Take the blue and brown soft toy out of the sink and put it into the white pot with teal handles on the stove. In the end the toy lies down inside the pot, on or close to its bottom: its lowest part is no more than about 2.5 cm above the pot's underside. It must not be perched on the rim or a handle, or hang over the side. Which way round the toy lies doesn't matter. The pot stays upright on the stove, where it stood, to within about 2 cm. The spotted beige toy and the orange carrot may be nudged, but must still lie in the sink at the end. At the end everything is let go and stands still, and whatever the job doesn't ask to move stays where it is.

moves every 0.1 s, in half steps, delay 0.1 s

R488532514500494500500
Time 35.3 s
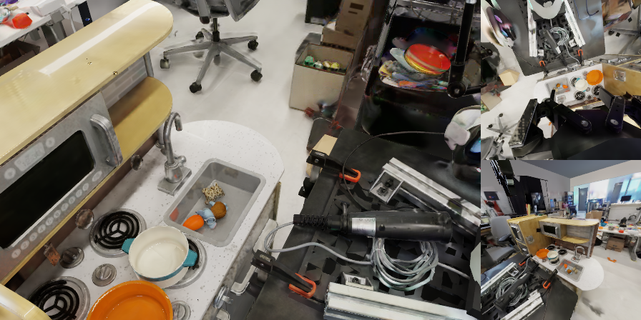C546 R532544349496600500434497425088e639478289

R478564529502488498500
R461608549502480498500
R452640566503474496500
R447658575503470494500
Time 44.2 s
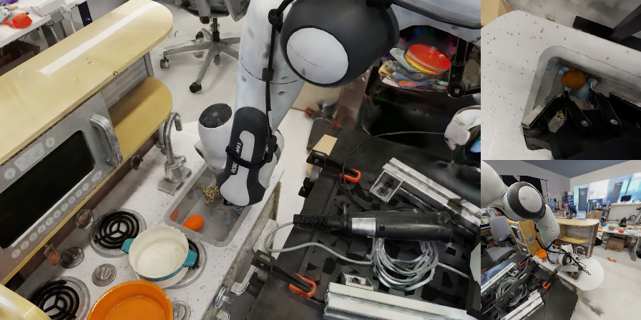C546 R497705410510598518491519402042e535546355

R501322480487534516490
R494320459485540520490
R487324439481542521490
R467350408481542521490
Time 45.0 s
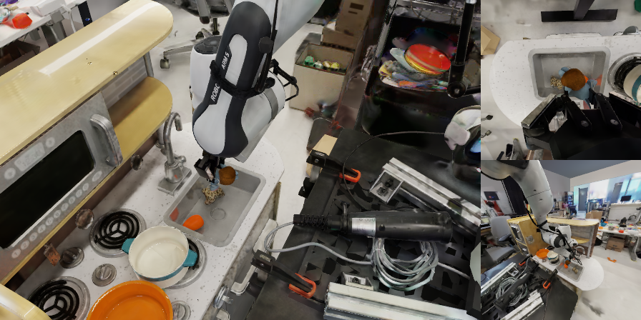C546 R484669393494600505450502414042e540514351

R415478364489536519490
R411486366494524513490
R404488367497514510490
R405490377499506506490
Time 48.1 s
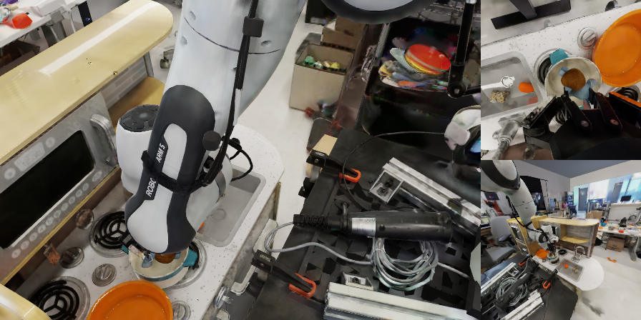C546 R457678352489599501437494423041e528522330

R489528504
R489526504
R491524505
R491524505
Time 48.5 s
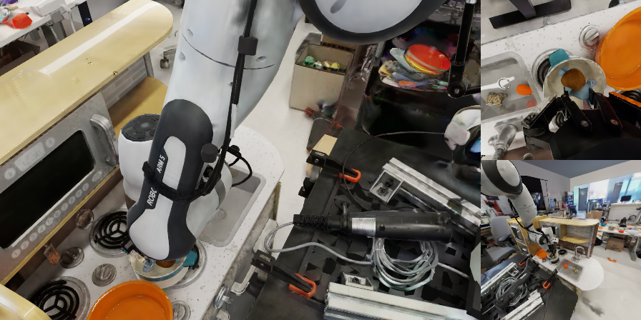C546 R456681352489599501437494423041e527526331

R491524505
R491524505
R491518505
R491512505
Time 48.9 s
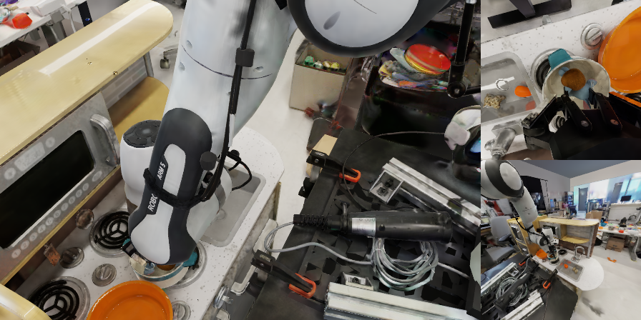C546 R456684352489599501437494423041e526529331

R493508505
R493504503
R496502501
hold
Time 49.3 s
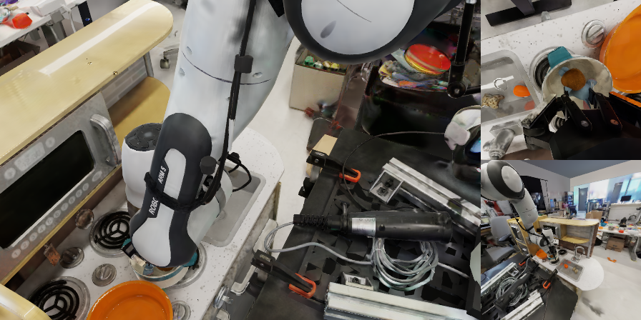C546 R455685353487599502437493423041e526530331

hold
hold
R502500500500500500520
R502500500500500500520
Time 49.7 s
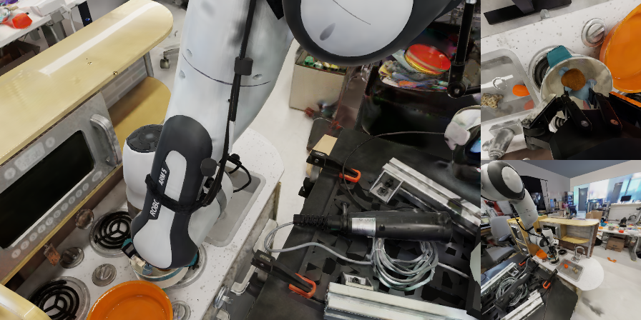C546 R455685353486599502437493423041e526530331

R502500500500500500520
R502500500500500500514
hold
hold
